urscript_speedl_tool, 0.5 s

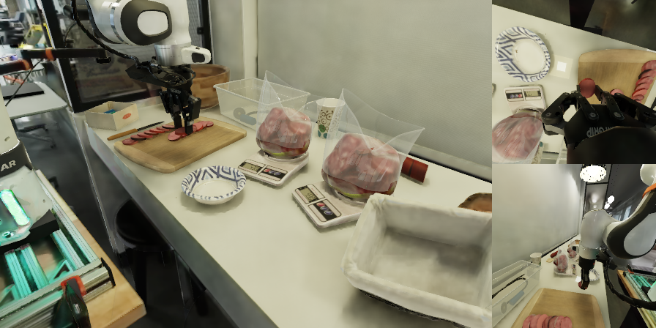R -179 308 804, -1 100 2, -76 -2 64, 42. Camera 416, -2 47 88, 100 3 0

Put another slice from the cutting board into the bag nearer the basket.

speedl(in_tool([0.000, 0.001, 0.000, 0.00, 0.00, 0.00]), a=5)
rq_move(252)
